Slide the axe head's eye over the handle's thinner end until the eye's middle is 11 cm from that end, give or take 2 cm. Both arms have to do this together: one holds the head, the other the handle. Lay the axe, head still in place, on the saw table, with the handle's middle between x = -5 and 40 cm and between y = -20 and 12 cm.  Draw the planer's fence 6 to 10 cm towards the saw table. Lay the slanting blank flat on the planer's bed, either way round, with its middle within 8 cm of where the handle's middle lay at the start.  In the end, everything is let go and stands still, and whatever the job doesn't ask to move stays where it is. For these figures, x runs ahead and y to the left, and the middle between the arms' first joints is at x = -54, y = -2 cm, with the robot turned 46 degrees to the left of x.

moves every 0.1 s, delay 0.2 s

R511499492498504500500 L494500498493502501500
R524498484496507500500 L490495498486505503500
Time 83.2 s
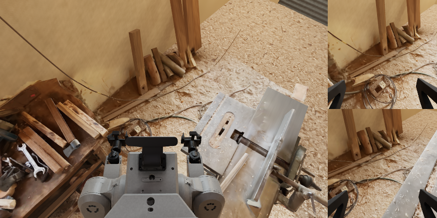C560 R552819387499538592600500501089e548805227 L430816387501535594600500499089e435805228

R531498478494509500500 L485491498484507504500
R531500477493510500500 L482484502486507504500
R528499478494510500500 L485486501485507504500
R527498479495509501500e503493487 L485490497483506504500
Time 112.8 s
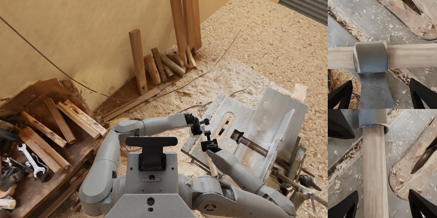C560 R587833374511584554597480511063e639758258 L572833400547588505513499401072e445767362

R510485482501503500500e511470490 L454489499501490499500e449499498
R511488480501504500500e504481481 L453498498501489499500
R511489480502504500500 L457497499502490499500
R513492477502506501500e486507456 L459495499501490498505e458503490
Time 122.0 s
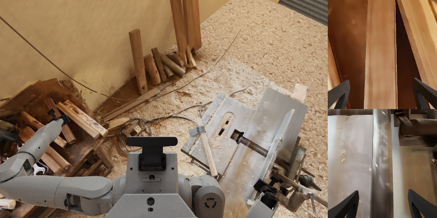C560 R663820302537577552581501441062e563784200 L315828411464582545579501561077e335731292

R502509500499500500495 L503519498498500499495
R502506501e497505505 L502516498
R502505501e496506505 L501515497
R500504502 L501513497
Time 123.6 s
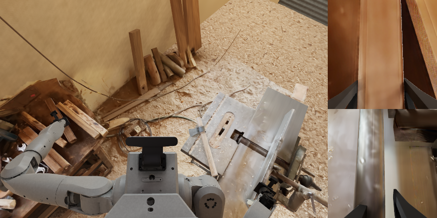C560 R665827301540577551580498440025e561786202 L315839413466583543579501561053e338738296

R496501503 L502505497
R496501502 L501505496
R497501502 L502505497
R497500502 L502505497
R497500502 L502505497
R498500502 L502505497
R498500502 L502505496
R498500502 L502505496
R498500502 L502505497
R498500502 L501505496
R498500502 L501505496
R494500505 L504490494500500500490
R491500507 L505475492501500501490
R490500507 L505473493
R487501509 L500463498502501502490
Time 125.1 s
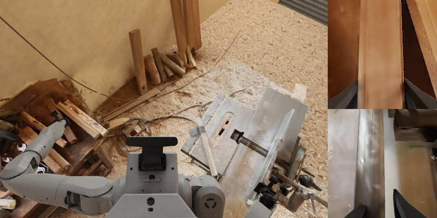C560 R665827301539577550580498440025e561786202 L318839410466584542579501561053e337737294

R484501512 L501453503504501502490
R484500512 L499455507505500502490
R482500513 L504454510506502502490
R480500514 L515455509506506502490
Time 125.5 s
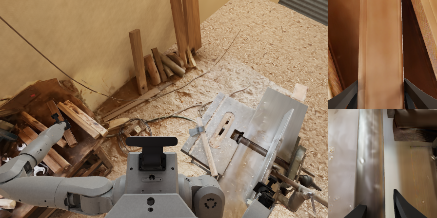C560 R664827302541577550580497440025e560787203 L321833405467586540581503559053e335731289

R483501512 L512465508505505502490
R483501512 L515472508505507502490
R483500512 L521475508504509502490
R484500511 L522475507504509502490
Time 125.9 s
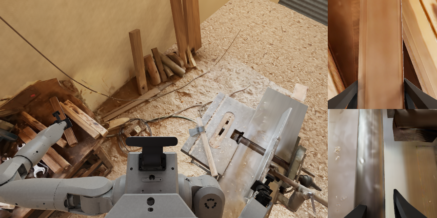C560 R661827304541577550580497440025e558788204 L328824404470585544585502552053e333726285

R484500512 L528480507504510501490
R483501512 L530481508504512501490
R483501513 L531482506503512501490
R483500513 L532483506503512501490
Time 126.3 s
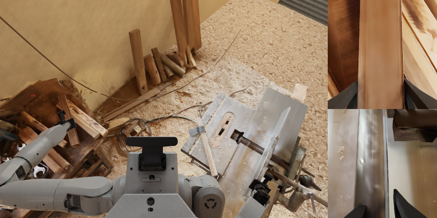C560 R658827306541577550580497440025e557789204 L341822403478584549593502538053e333724284

R482500513e497500499 L533484506504513501490
R482501513e498499498 L533484506504513501490
R483500513 L533484505503513501490
R484500513 L534484506503513501490
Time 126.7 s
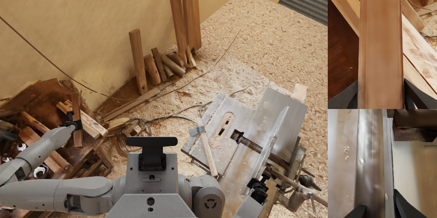C560 R656827307541577550580497439025e556789205 L353821402487585552597501522053e333723283

R484500512 L534484507504512500490
R483501513 L535484507504512500490
R482501514 L537485507504513500490
R481501514e499499498 L538485507504513500490
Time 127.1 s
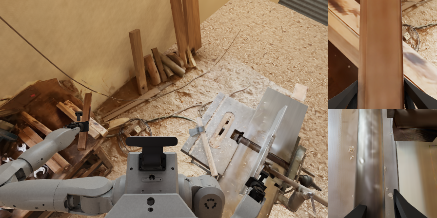C560 R653827309541577550580497439025e556789204 L367820401496585553600501505053e333723283

R482500514e500498497 L538485508504513500490
R483500513 L539484508503514500490
R484501512 L539484508504513500490
R487500511 L539483510504513499490
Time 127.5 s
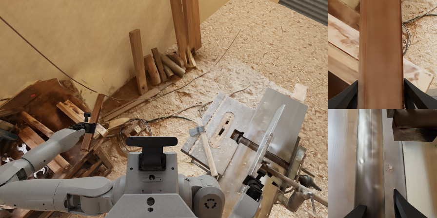C560 R650827312541577550580497439025e555789204 L382820399508586551599501484053e333725284

R489501509 L540482510504513499490
R490501508e504496496 L539482510504513499490
R496500504e509493493 L540482510505513499490e504515508
R502501500 L541483510505514499490e505517509
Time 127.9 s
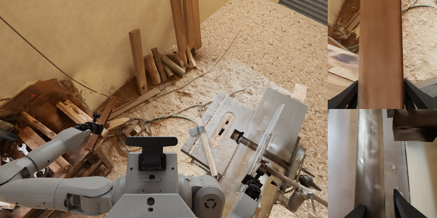C560 R649827312541577550579497439025e555788203 L397819397517586548594500466053e334728287

R506500497 L542486507504515500490e506518511
R506500498501499500532 L548492502502516499490
R504500498500500499532 L550493500501516498490
R505500498500501498529 L542488507503513498490
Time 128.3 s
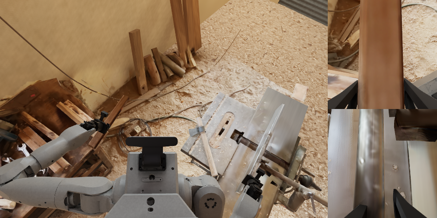C560 R648827312537577551581500441026e558786202 L408816399524585546588501452053e336733290

R511482494500502494509 L537483513505513499490
R512466494501502493500 L539481515506514499490
R512462493502503492500 L536483514505513498490
R508464497502501492500 L539485514504513498490
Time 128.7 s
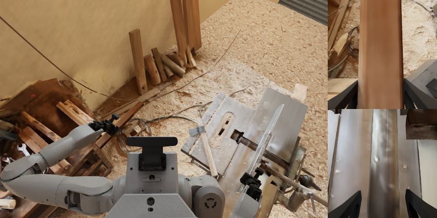C560 R646823315534576556582505443055e558786201 L425818396534586538574499433053e339740297

R505466498501500493500e503492492 L540486514504515499490
R506471497500500493500e505492492 L535484515504512499490
R501478504498498493505 L536482516504512497490
R494485513498495493505 L536483516504514498490
